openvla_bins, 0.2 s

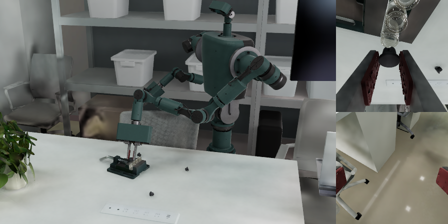R -159 -59 2373, -74 67 -1, -30 -32 90, 86. L -163 198 1740, -12 99 -11, 97 9 -23, 17. Camera 870, 0 -94 -34

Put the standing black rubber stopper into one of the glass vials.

128 128 128 128 128 128 255 128 129 129 128 128 128 0
